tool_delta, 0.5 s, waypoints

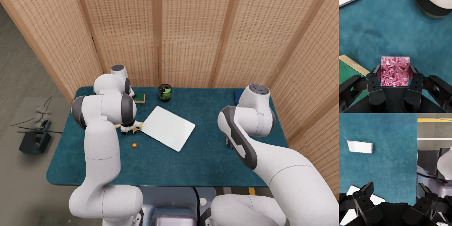R 314 843 444, -1 100 -6, -6 -7 -100, 85. L -255 1092 820, 0 100 -1, -79 0 -61, 52. Camera 1136, 2 82 57, 100 -3 0

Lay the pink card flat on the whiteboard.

L569441473500500500460
